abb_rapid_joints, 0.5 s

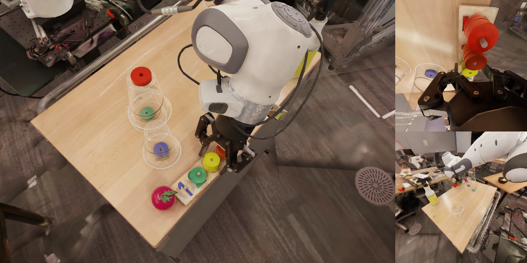R joints 16 68 -32 -51 7 115 93, 784 -80 29, -3 -40 -92, 100 -4 -1, 62. Camera 897 -267 601, -30 34 -89, 74 67 1
MoveAbsJ [16.3,68.1,-31.7,-51.4,6.7,115.0,93.1], vmax, fine, tool0;
g_MoveTo 61.8;

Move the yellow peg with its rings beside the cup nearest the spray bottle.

MoveAbsJ [16.5,67.6,-31.6,-52.5,6.8,115.4,93.3], vmax, fine, tool0;
g_MoveTo 61.7;
